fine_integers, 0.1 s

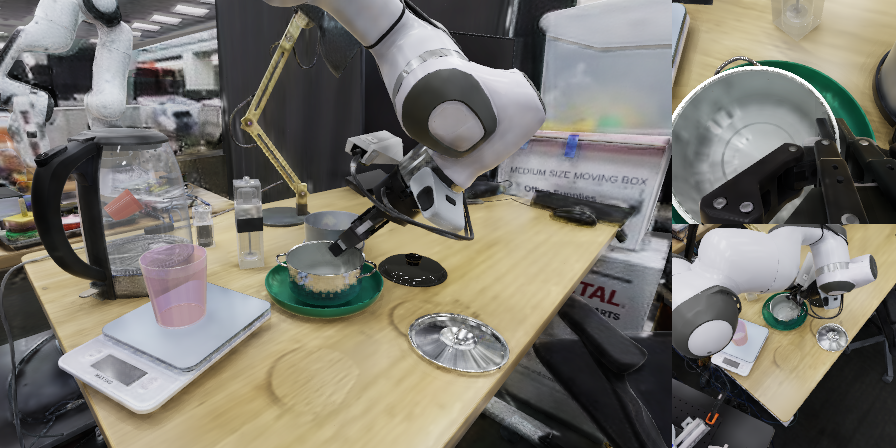R 639 -188 60, -4 71 -71, 100 5 0, 9. Camera 142 -441 290, 84 44 -32, 47 -88 3
63927,-18781,6034,-17090,-17987,-7080,858

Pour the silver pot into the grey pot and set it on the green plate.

64837,-18341,4928,-17015,-18014,-7058,0
